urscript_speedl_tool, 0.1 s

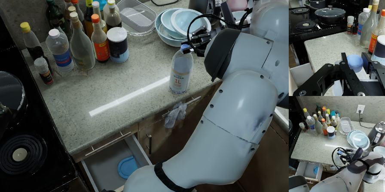R 147 775 723, -95 30 -9, -9 0 100, 31. Camera 1030, 0 83 55, 100 0 0

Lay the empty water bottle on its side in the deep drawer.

speedl(in_tool([0.063, -0.115, 0.053, 0.51, -0.02, -0.25]), a=5)
rq_move(255)
